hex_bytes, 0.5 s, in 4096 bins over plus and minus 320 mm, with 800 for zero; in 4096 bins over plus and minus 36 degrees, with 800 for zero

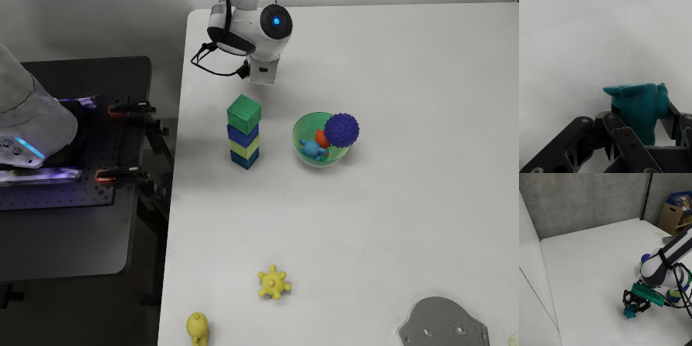R -18 742 741, -15 86 49, 74 -23 63, 43. Camera 789, 0 89 46, 100 0 0

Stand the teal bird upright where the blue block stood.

8028077E58B82E17C6F94
